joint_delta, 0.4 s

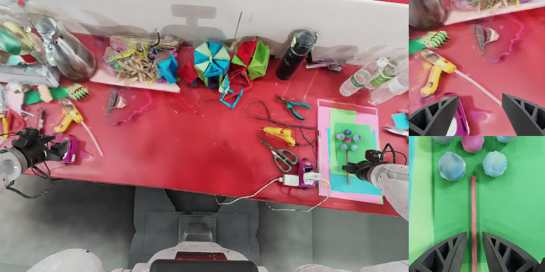R joints -8 -8 -48 -69 96 17 13, 312 -589 18, 34 -2 -94, -8 -100 0, 17. L joints 47 21 -11 -111 -80 16 -13, 336 460 193, 55 -15 -82, -27 -96 -1, 58. Camera 154 10 967, 27 -2 -96, 3 -100 3

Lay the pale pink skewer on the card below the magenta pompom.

R610627571441298622576515 L500500500500500500500501
